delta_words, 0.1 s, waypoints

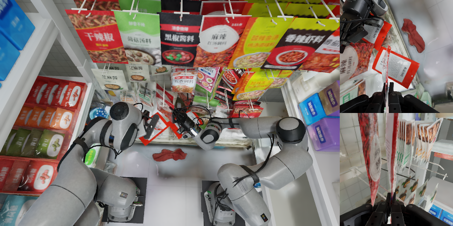R 20 949 516, -71 -33 62, -66 1 -75, 4. L -122 866 370, 14 95 26, -43 30 -85, 6. Camera 1277, 1 89 45, 100 -1 0

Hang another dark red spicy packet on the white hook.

R left 7 away 41 tipaway 1 cw 6 tipleft 1 close 4 L right 0 tipaway 0 close 6
